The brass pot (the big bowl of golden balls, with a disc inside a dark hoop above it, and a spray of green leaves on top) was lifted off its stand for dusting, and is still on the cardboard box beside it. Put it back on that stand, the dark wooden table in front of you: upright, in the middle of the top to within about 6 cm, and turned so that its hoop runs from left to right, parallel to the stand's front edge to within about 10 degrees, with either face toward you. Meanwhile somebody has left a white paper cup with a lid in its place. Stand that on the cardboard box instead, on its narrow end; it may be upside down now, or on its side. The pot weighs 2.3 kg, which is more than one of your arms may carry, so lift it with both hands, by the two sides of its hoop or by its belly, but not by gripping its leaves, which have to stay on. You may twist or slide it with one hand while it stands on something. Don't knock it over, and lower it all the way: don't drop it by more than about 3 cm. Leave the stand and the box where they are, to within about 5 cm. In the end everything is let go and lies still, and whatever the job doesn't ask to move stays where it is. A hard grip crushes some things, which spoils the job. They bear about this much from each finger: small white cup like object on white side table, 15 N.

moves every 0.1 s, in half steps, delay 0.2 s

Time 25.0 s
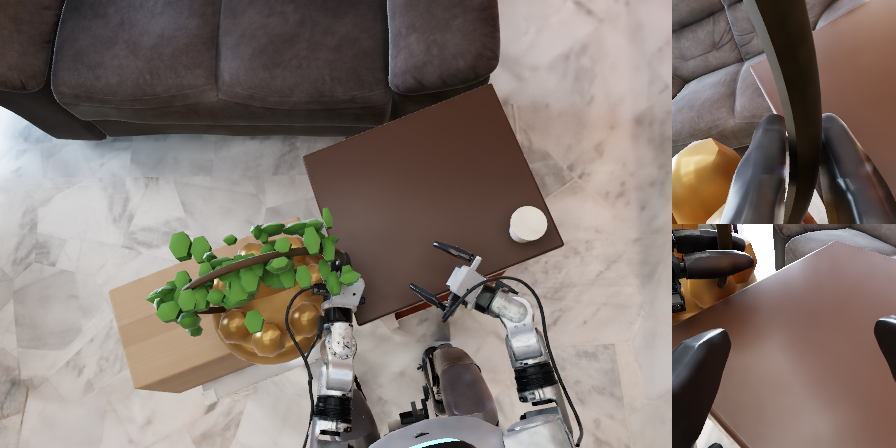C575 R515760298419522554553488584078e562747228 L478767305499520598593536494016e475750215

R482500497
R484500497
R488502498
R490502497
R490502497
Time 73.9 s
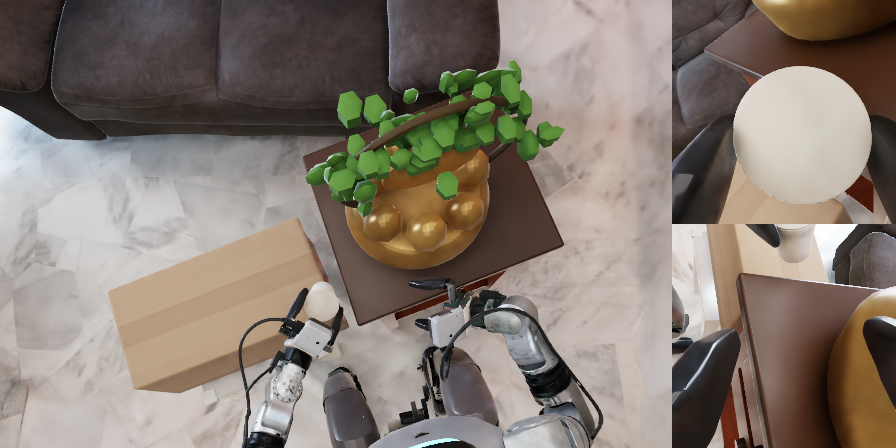C575 R511754279416550522491447584066e569744230 L470769284533533589585532457063e447737202

R520504496494512505500 L481524509487482494500
R520504496494512505500 L480526510485482493500
R521504494492512504500 L480526510485482493500
R521502494492512504500 L482528511485480493500
R520504496492512504500 L482526509487482494500
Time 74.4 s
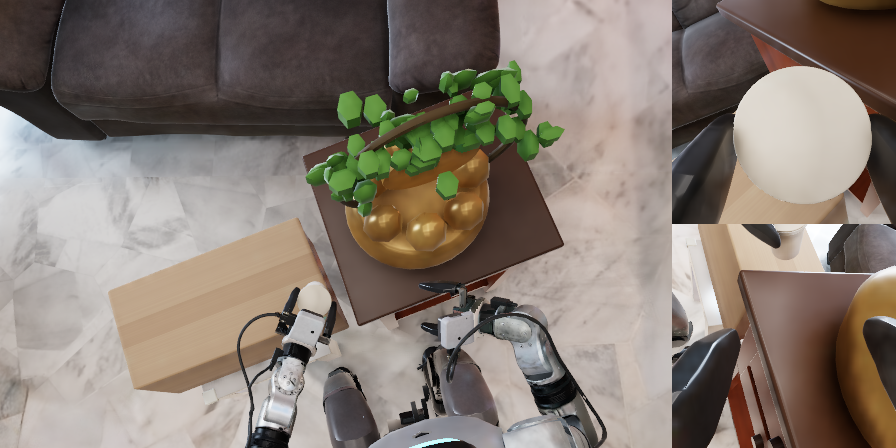C575 R514754278416547527500451587066e570744225 L466775287522540589592523467063e449739204

R520504496492512504500 L482526509487482494500
R521504494492514504500 L481526509487482494500
R521504492492514504500 L480528510485480493500
R519504493492512504500 L482524509487484494500
R518504495492512504500 L482524509487484494500
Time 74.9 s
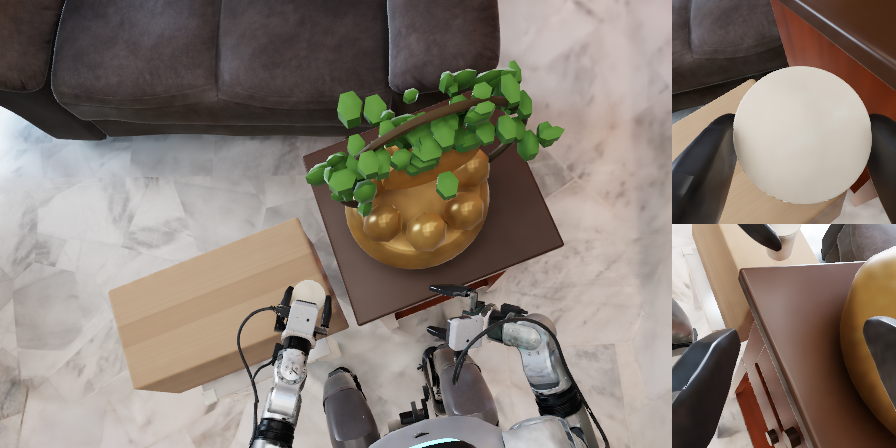C575 R517754276417545531509456589066e570744221 L463780289511548587596515479063e451741207

R518506495492512504500 L483528507485482493500
R519506493493512502500 L482530509485480493500
R517506493493510502500 L483526507487484494500
R517506493495508503500 L484526505487484494500
R517506493493508502500 L484524503487484494500
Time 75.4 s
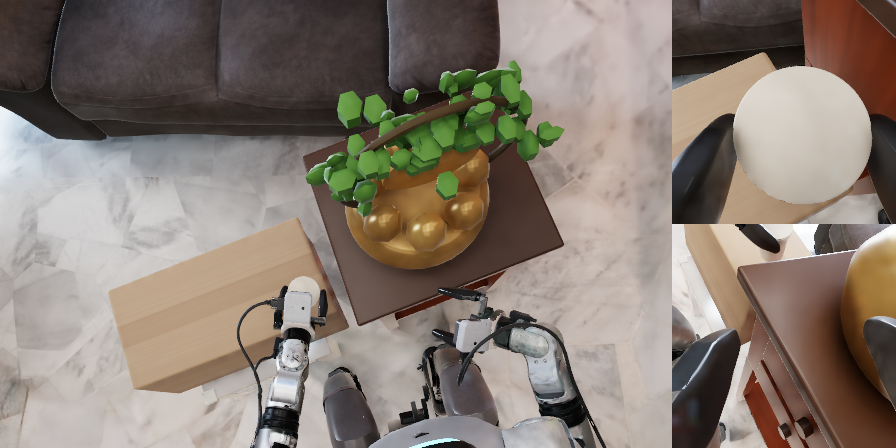C575 R520754275417544536518460590066e570743216 L459786291503556583599509491063e454743211

R517506493495508503500 L486524504487484494500
R514506494493510502500 L484522503489484495500
R512506495496508501500 L491518503491488495500
R512504495496506501500 L491516503492490498500
R514506494496506501500 L491516503490490497500
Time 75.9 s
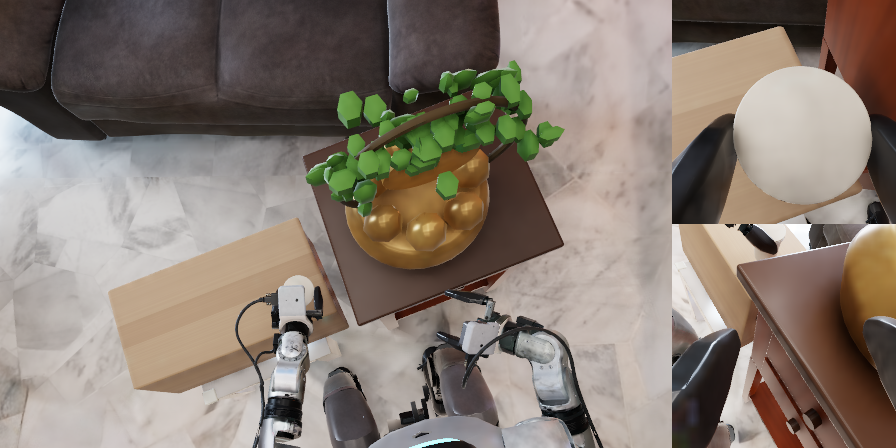C575 R523754275418543539523463590066e569743213 L456791292495563577600504503063e456744215

R513506493494506500500 L493516502490490497500
R513506493496506501500 L495514503491490495500
R511506493496506501500 L495512503493492496500
R510506495496506501500 L497508503496494499500
R510504495 L497508501496496499500
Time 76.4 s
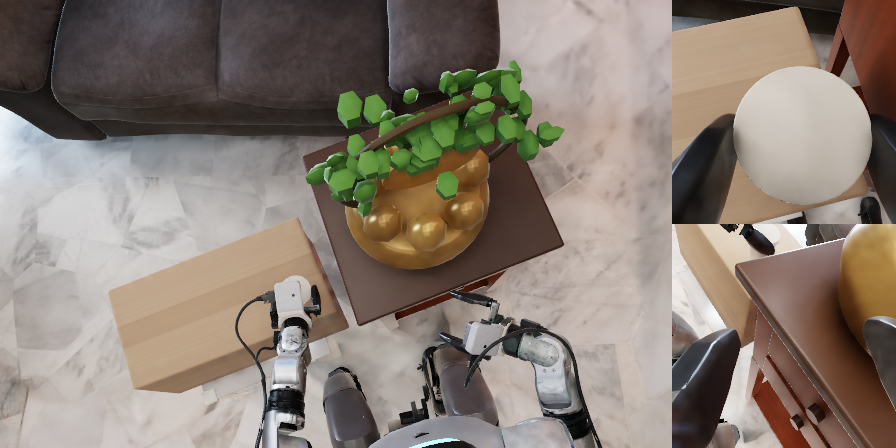C575 R524754274419542540527465590066e569743212 L454795292491569572599501511063e458744218

R510506495496504499500 L501506503496496499500
R510506495496504501500 L501506504496496499500
R508506494496504501500 L503508503496496499500
R508506494496506501500 L501510503496496499500
R511508493494506498500 L499508502496496499500
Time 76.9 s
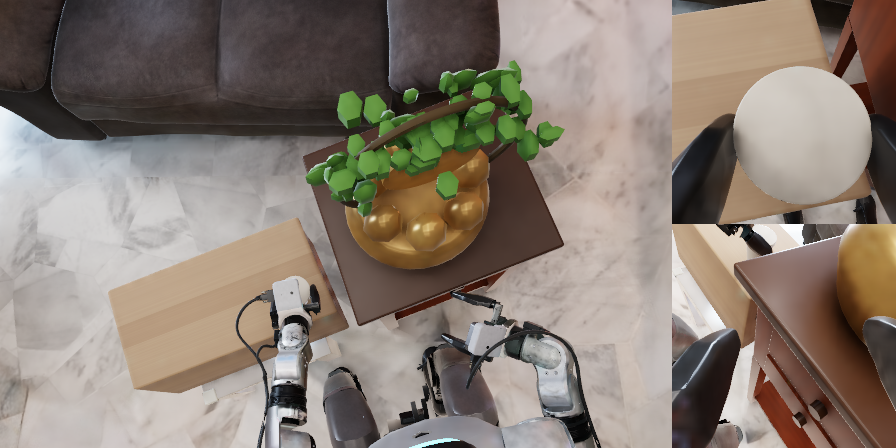C575 R525754274419542542529467590066e569742210 L453797292488571569599500516063e459744220

R508506494 L501504504
R510506495 L503504505
R510508495496504499500 L505506504
R510508495 L503506503
R510508495496504501500 L505506506
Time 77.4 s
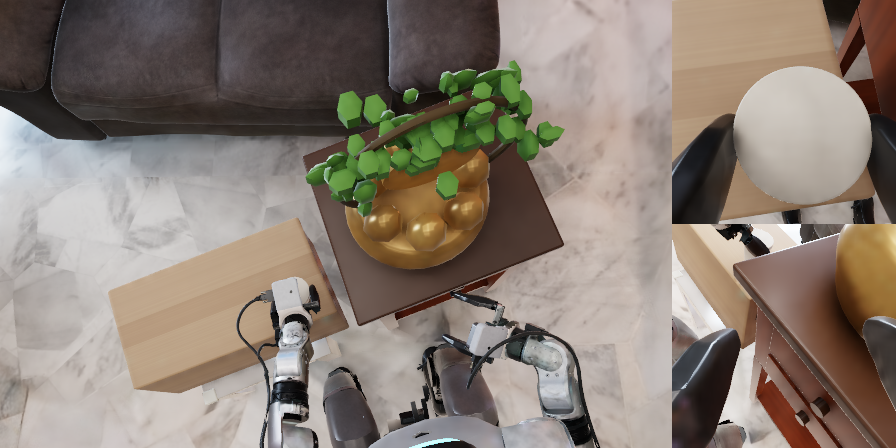C575 R526754274420542543531468589066e569742210 L452799292487573567598500520063e460744221

R510508495496504501500 L506506506500502500500
R508508494 L506504506
R508506494 L505500506
R508506496 L505498506
R506506495 L506496508
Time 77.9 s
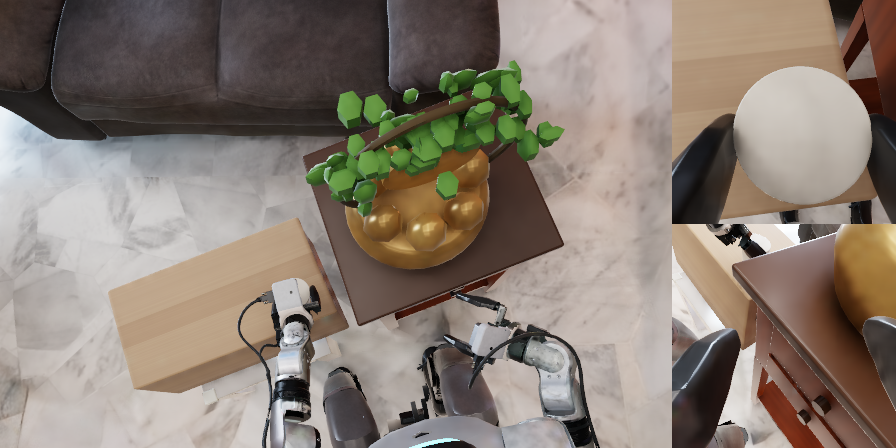C575 R526754273420541544533469589066e568742209 L452801292486574566598499522063e461744222

R504506495 L506494508
R503504497 L506494506
L505496504
L503498503
hold
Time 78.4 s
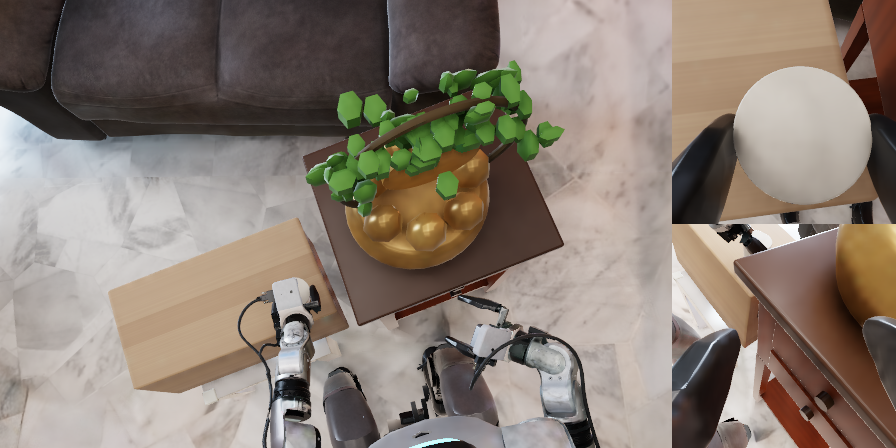C575 R527755273420542544533470589066e569742208 L453801292486574566598499521063e461744223

hold
hold
hold
L498504499
L500506500
L500508500
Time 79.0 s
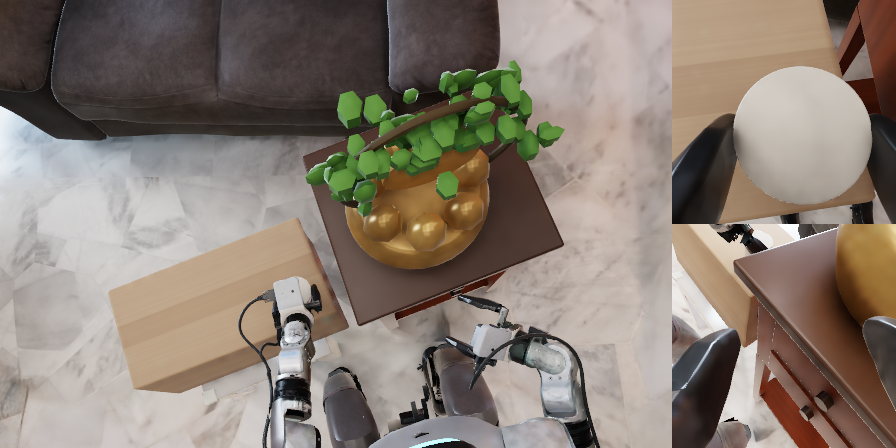C575 R527755273421542544533470589066e569742208 L453801292487573567598499520063e461744223

L502510501
L502510501
L502508501
L504508501
L504510499
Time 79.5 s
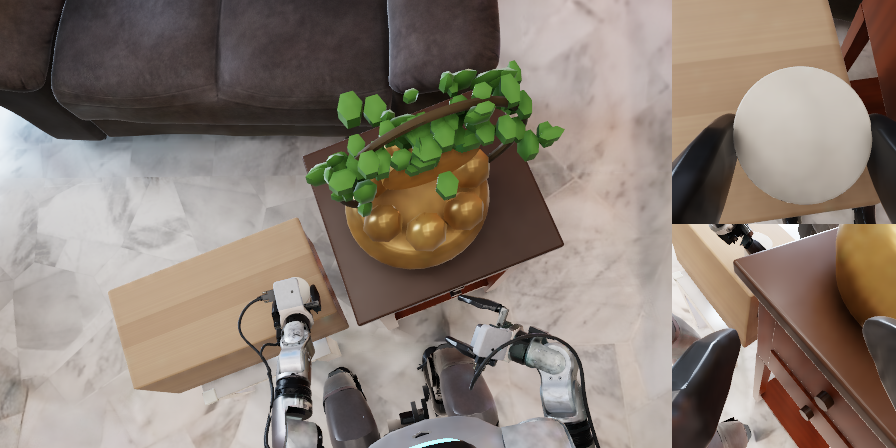C575 R527755273421542544533470589066e569742208 L452802292486573567598500520063e462744224

L504510499
L503510499
L504510501
L504510501
L504510501
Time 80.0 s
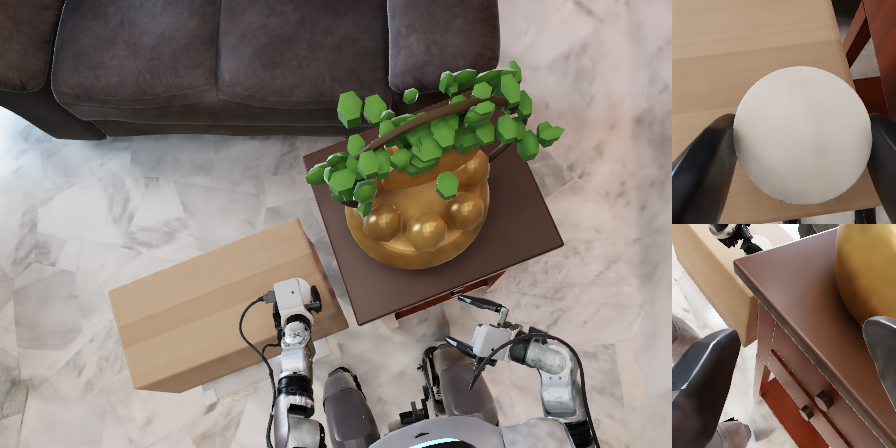C575 R527755273421542544533470589066e569742208 L453804292486573567598500520063e463744225

L503510499
L503512497
L504514495
L502516494
L500500500500500500500
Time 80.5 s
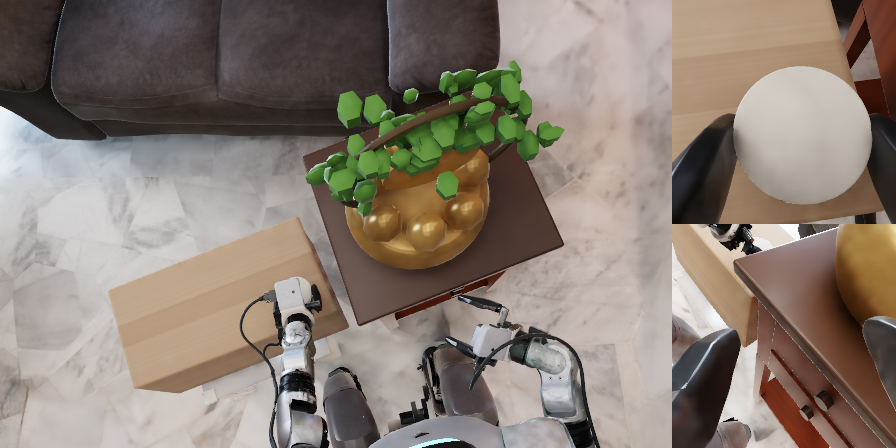C575 R527755273421542544533470589066e569742208 L453805293486572568598500520063e464743227

L500500500
L504500499
hold
L503504499500500500515
L503504497500500500515
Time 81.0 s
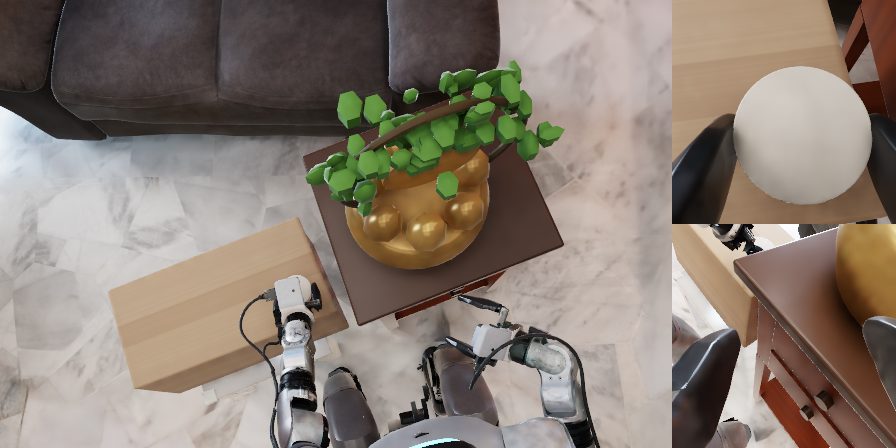C575 R527755273421542544533470589066e569742208 L453805294487572568598500519063e464743227

L501502498500500500509
hold
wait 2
L502476486
L505452472
L508434463506500500500
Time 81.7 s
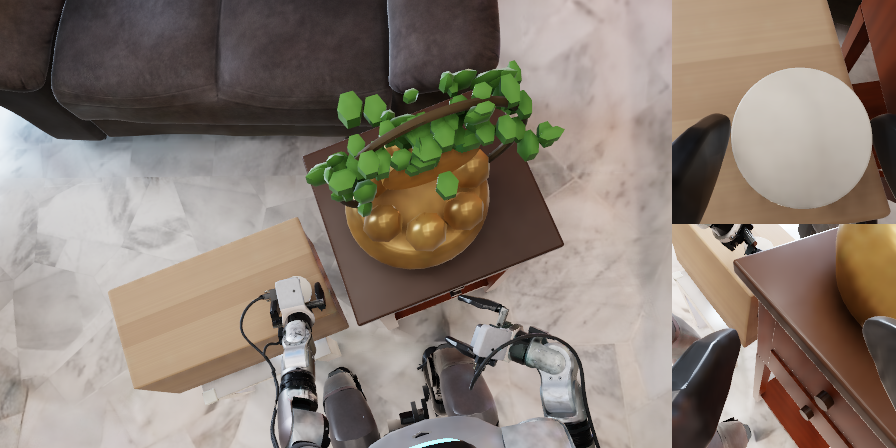C575 R527755273421542544533470589066e569742208 L453805293486572568598500519077e464743226

L523430467511502497500
L514436461515500500500
L511440459515500500500
L506446460515500500500
L506450462513500500500
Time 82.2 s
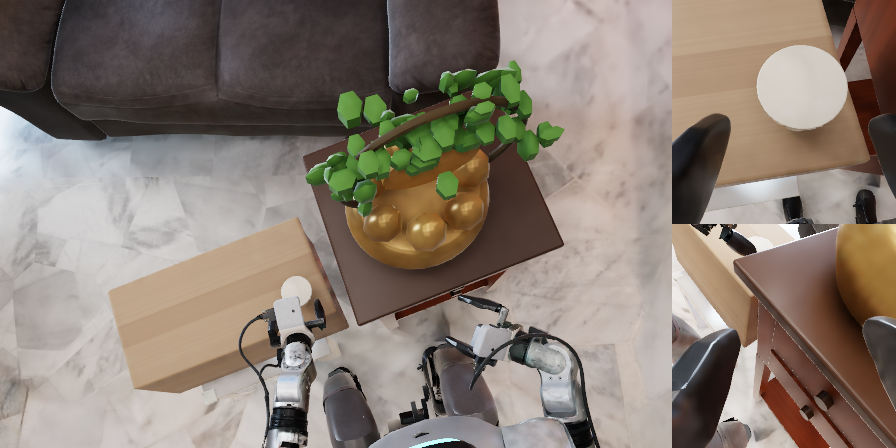C575 R527755273421542544533470589066e569742208 L454795283486570570598501519077e458745209

L504458468510498501500
L501466471508498500500
L499472477508498500500
L496478480506498502500
L497484489
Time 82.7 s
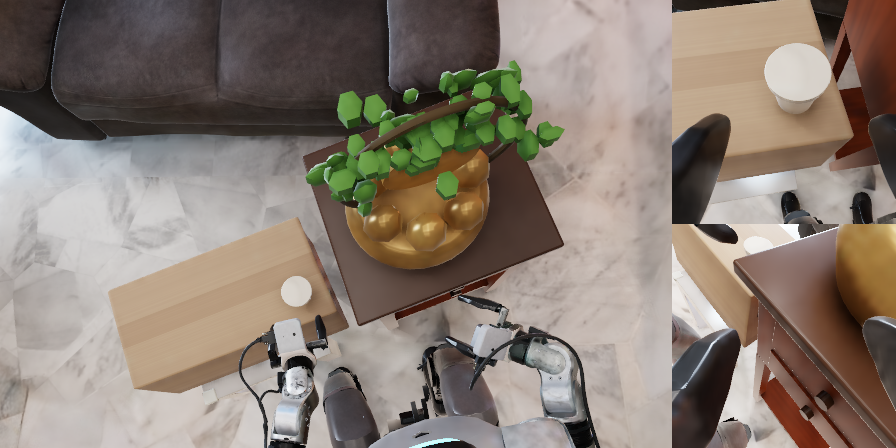C575 R527755273421542544533470589067e569742208 L455787275485565575598500519077e457744198

L495492494
L495498496
L493500496
L493500496
L493500496
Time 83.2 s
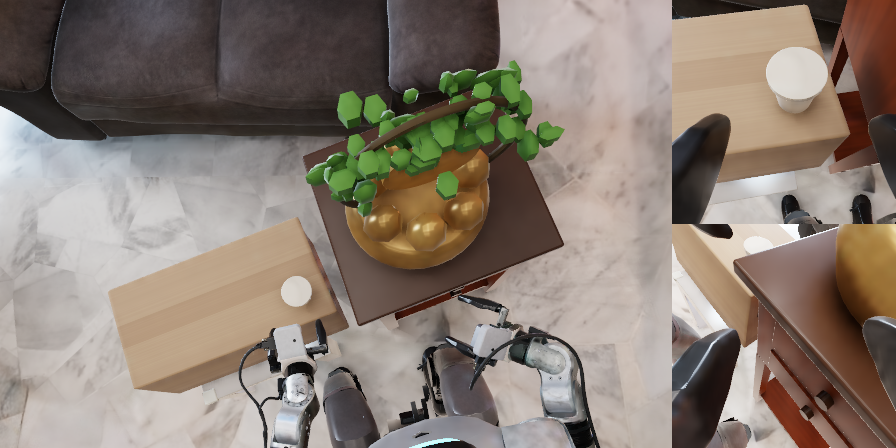C575 R527755273421542544533470589067e569742208 L456784273485563576598500519077e456743195

L495500496
hold
hold
hold
hold
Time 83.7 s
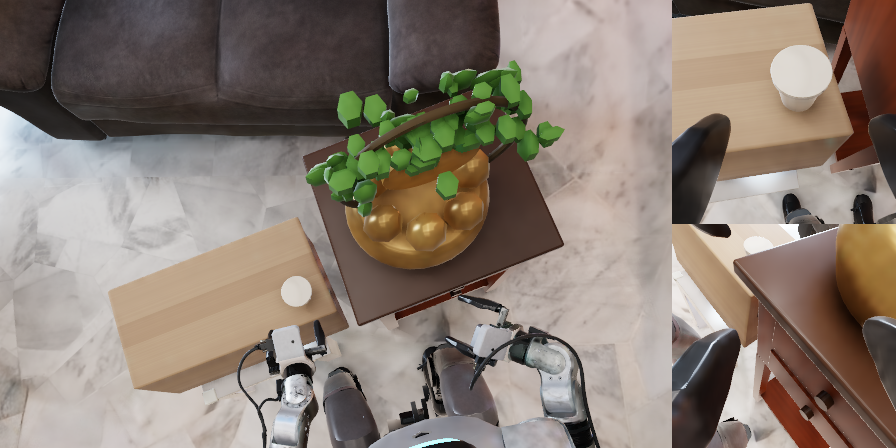C575 R527755273421542544533470589067e569742208 L455784273484563576598500520077e456743195

hold
hold
hold
hold
hold
